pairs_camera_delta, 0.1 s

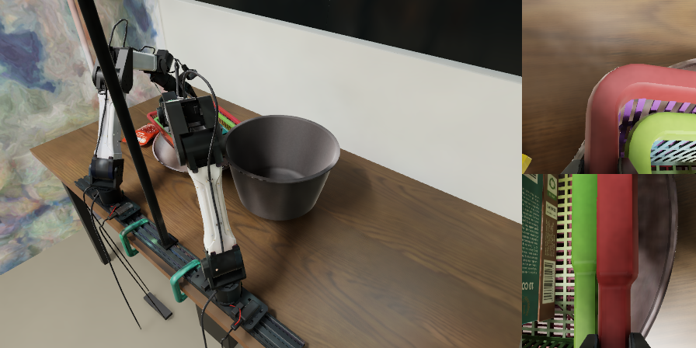R -193 -79 1072, 24 30 92, 58 72 -38, 13. L -270 -305 1346, 67 36 65, 60 26 -76, 13. Camera 759, 1 -77 -64

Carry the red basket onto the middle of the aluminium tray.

R: position x=+4 y=+3 z=+4 rotation rx=-0.5 ry=+0.8 rz=-0.5 grip=-13 | L: position x=+3 y=+5 z=+2 rotation rx=-1.1 ry=+1.0 rz=-1.2 grip=-13
